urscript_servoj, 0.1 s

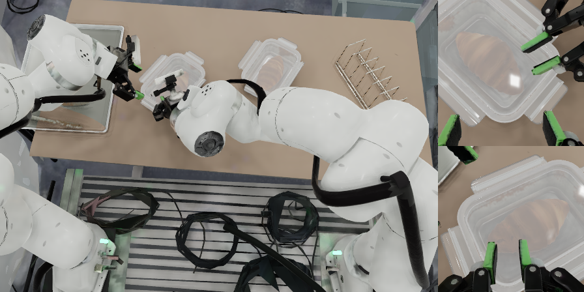R joints 66 20 -13 -115 -99 165 119, 411 172 76, 66 40 -63, 52 -85 0, 22. L joints -27 -14 18 -148 -43 138 102, 444 255 95, 10 -54 -84, -98 -19 1, 80. Camera -149 10 1114, 37 1 -93, 5 -100 1
servoj([1.1543, 0.3552, -0.2187, -2.0046, -1.7248, 2.8726, 2.0738]) # right
rq_move(185) # right
servoj([-0.4719, -0.2376, 0.3176, -2.5806, -0.7442, 2.4134, 1.7829]) # left
rq_move(1) # left

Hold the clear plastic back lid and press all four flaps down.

servoj([1.1539, 0.3649, -0.2172, -2.0023, -1.7343, 2.8733, 2.0880]) # right
rq_move(184) # right
servoj([-0.4905, -0.2107, 0.3234, -2.6032, -0.7973, 2.4534, 1.8281]) # left
rq_move(0) # left
